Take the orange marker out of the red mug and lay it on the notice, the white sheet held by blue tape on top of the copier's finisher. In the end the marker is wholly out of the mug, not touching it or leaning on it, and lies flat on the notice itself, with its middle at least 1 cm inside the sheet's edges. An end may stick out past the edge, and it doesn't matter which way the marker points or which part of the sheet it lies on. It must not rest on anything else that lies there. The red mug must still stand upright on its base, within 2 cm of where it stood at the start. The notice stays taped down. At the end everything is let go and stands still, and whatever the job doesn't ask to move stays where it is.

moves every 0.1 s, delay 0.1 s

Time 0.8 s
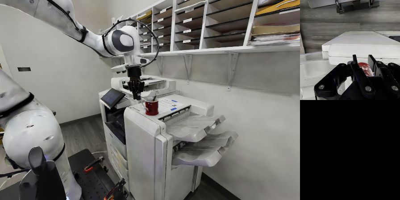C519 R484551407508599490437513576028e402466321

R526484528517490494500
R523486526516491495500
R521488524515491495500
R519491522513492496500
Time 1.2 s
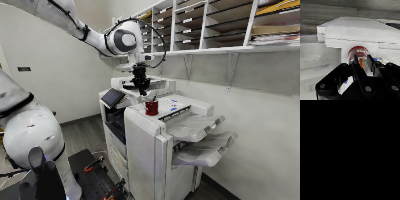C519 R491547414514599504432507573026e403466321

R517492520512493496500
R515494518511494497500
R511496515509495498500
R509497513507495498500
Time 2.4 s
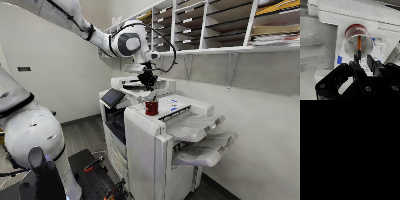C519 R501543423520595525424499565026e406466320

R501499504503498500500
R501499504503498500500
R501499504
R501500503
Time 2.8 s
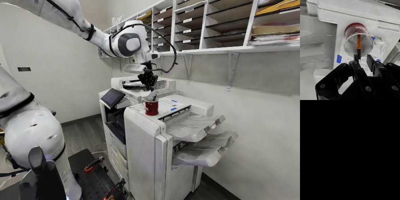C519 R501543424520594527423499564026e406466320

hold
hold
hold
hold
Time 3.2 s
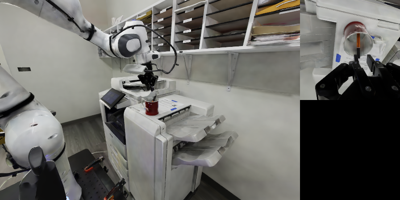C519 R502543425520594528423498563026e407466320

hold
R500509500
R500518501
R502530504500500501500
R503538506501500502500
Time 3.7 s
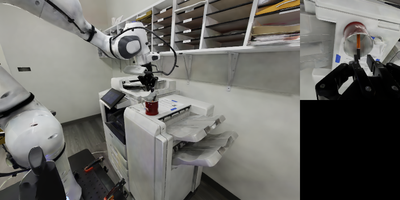C519 R502545425520594528423497563026e407466321

R505540509
R507538510
R507533510
R506528510
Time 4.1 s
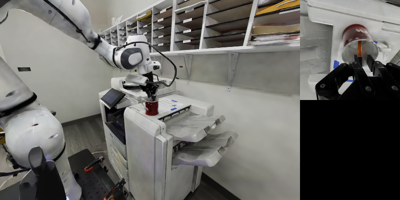C519 R503557427519594529423496563026e411465325

R505522508
R504518507
R503513505
R502509504
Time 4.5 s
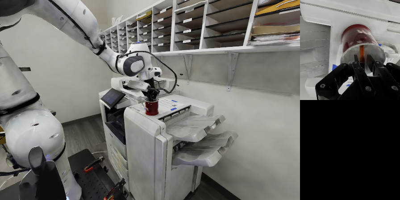C519 R504564429519594529423496563026e415465329

R501505502
R501502502
hold
hold
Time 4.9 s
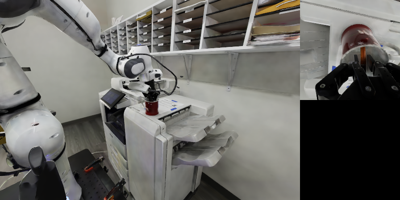C519 R505566430519594529423496563026e416465331

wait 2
R500500501500499500474
R500500500500500500474
R500500500500500500476
R500500500500500500486
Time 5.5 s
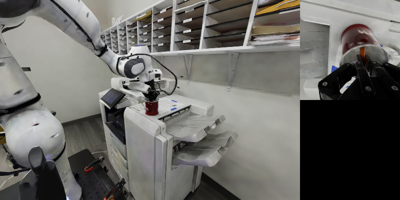C519 R505566430519594529422496563013e416465331

R500500500500500500488
R500500500500500500488
R500500500500500500488
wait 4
R500495500
R501489501
R501479501
R502469502
R501458502497501502490
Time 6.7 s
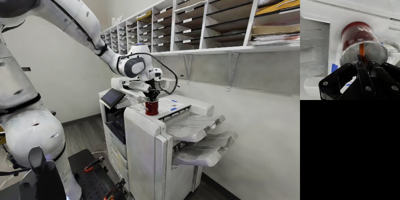C519 R506564431519593530422496563011e416465330

R501449501494502503490
R503445504491503505490
R506445506488505505490
R508454508487505504490
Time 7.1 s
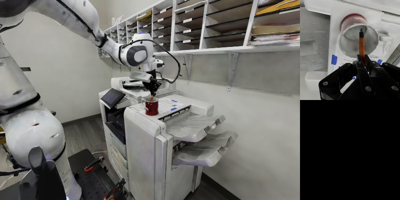C519 R506551433516595528422495563011e415465330

R512465510487506503490
R512482507490505502490
R511493503492504501490
R509499499494504501490
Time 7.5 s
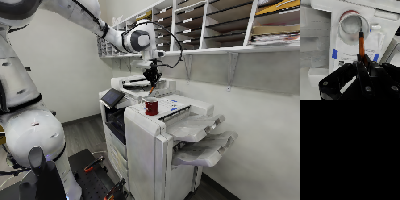C519 R507540437514597521424497565011e418466333

R506500495494504500490
R504498493495503500490
R503496492495503499490
R503496494496503499490
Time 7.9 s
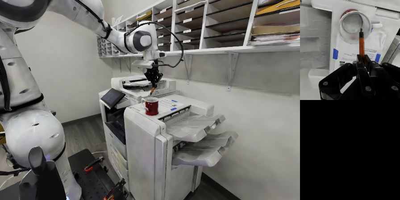C519 R508541437513597518424498565011e419466336

R502497496498502500490
R501500498
hold
hold
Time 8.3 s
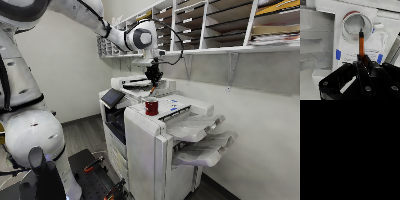C519 R509540436514598516426500567011e419466336

hold
hold
hold
hold
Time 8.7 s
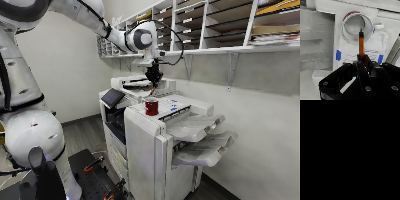C519 R509541436514598515426500567011e420466336

hold
R505496507497498501490
R510492512494497502490
R519489522489494503490
R528487531486492504490
R527491529487492503490
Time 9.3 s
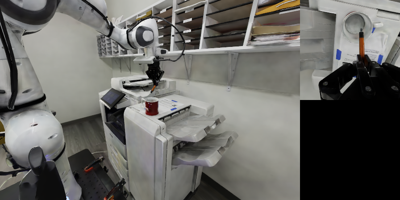C519 R511538438511599510425502566011e423467341

R532499534486491504490
R534505536484490505490
R531506533486491504490
R528518531485491504490
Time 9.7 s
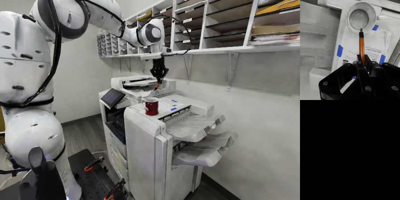C519 R517536444507600499421507561011e433472353

R523530527484490504490
R517530521486491504490
R513536518485490504490
R510538514484490504490
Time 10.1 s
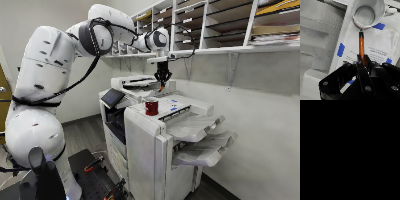C519 R523545450502598482416511553011e446484370

R508533511486490503490
R506536511488491503490
R505539510490492502490
R504533507492493501490
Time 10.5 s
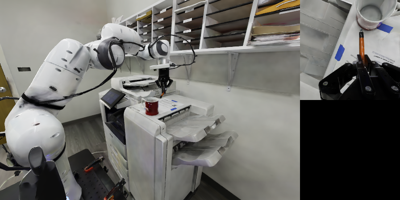C519 R525556452499595470412514546011e451495379

R503532506495495500490
R501529505497496500490
R501525505499496499490
R502516505500496499490
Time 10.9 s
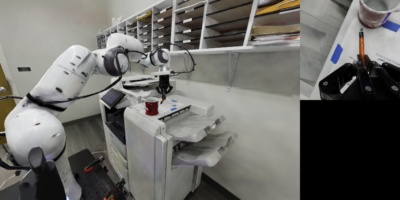C519 R525567452498593464411514542011e454502383

R501515505501496498490
R501514504501497498490
R500514503501497498490
R500514502501497498490
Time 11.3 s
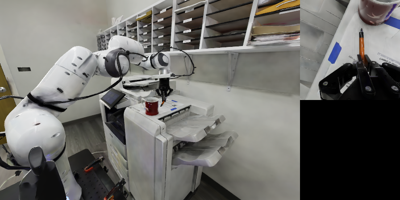C519 R526573453498593463410514542011e455503384

R500512502501497498490
R500511502501497498490
R500510502501498498490
R500510502
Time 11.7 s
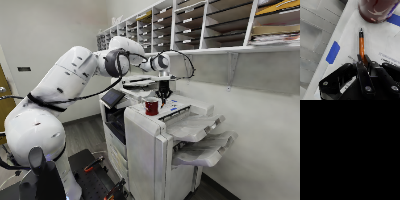C519 R526576453498593464410514541011e455503384

R500509502
R500506502
R500504502
R500504502
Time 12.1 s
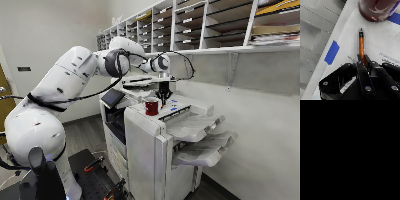C519 R526578453498593464410514541011e455503384

R500504502
R500504502
R500503501
hold
hold
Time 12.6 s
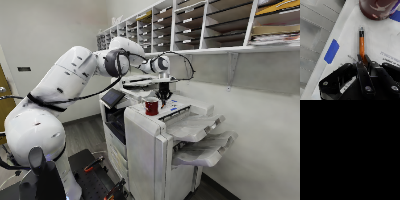C519 R526579454499593464410515540011e454503384

R498498499
R498498499
R499498499
R499499499
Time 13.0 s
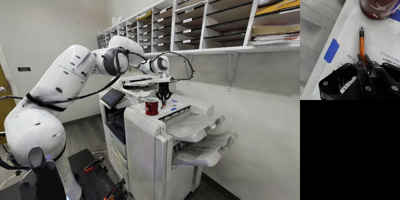C519 R526579454501594465409515539011e454501383

hold
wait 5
R499498500
R499498500499500501520
R499498500499500501520
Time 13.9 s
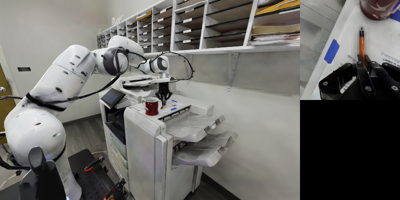C519 R526579454501593464410516540011e454501383

R499498500499500501520
R499499501500500500512
hold
hold
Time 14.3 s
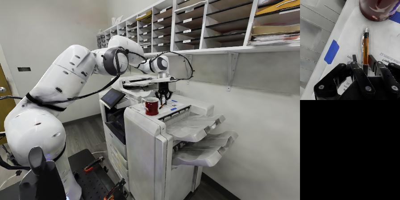C519 R526579453500593464410516540032e453501383

hold
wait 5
R501493503502500500500
R501485505503499500500
R500470506507499501540
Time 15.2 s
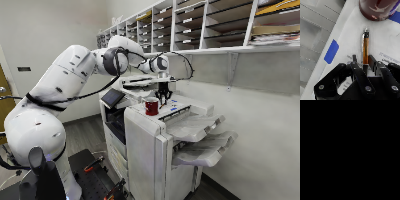C519 R526578454501593464410516540032e453501383

R499458506511498501540
R498449502514497502540
R498445499516496502540
R498453496515496502536
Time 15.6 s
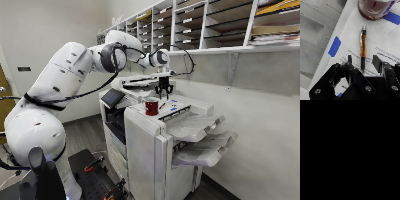C519 R526567456501596473410513541055e452497381

R497464494513496502528
R496481495508497502519
R495495497505497502511
R496504500503497501500
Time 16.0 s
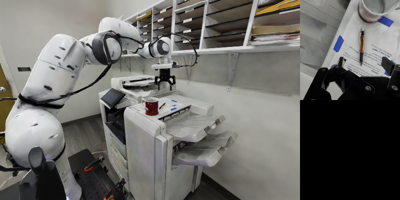C519 R527554455501598483409508541086e450490375

R497507501503497501500
R498506501503497501500
R499504500503497501500
R499502499
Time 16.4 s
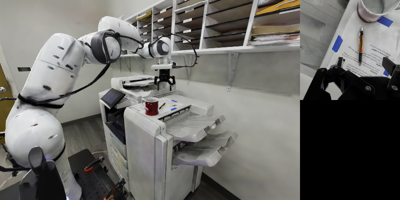C519 R526555455500599484409507540087e450489374

R499500498
R499499499
hold
hold
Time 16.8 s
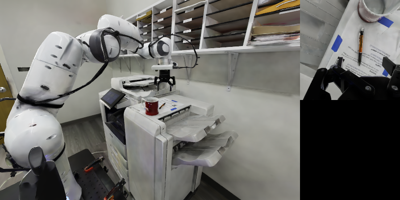C519 R526555455500599486408506539087e450488372

hold
hold
hold
hold
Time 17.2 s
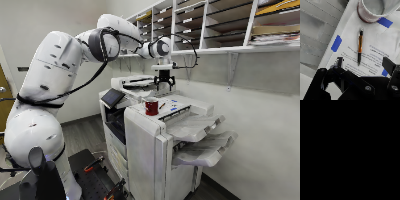C519 R526555455500599486408505539087e449488372

hold
hold
hold
hold
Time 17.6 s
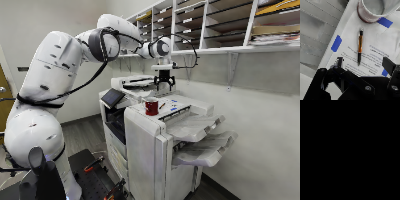C519 R526555455500599486408505539087e449488372

hold
hold
hold
hold
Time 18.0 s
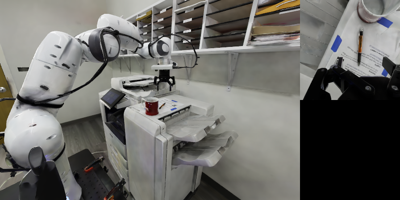C519 R526555455500599486408505539087e449488372

hold
hold
hold
hold
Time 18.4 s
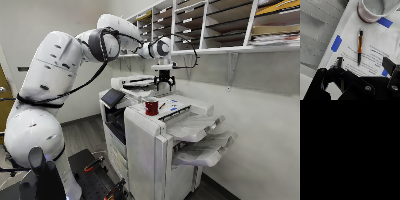C519 R526555455500599486408505539087e449488372

done
